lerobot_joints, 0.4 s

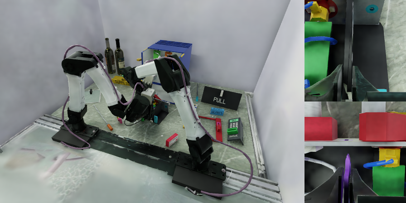R joints 60 126 99 -47 40 66, 308 56 65, 66 -14 -74, -21 -98 0, 4. L joints -78 104 36 37 -61 -27, 218 -15 68, 95 -20 -25, -21 -98 0, 8. Camera -447 -266 627, 77 29 -58, 35 -94 0
{"right_j1.pos": 59.7, "right_j2.pos": 125.9, "right_j3.pos": 98.6, "right_j4.pos": -46.6, "right_j5.pos": 39.6, "right_j6.pos": 65.7, "right_grip.pos": 5, "left_j1.pos": -77.7, "left_j2.pos": 104.0, "left_j3.pos": 36.3, "left_j4.pos": 37.0, "left_j5.pos": -61.3, "left_j6.pos": -27.2, "left_grip.pos": 9}

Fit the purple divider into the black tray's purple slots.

{"right_j1.pos": 59.7, "right_j2.pos": 127.1, "right_j3.pos": 97.9, "right_j4.pos": -44.7, "right_j5.pos": 40.1, "right_j6.pos": 65.5, "right_grip.pos": 0, "left_j1.pos": -77.7, "left_j2.pos": 104.1, "left_j3.pos": 36.1, "left_j4.pos": 36.4, "left_j5.pos": -60.7, "left_j6.pos": -27.8, "left_grip.pos": 0}
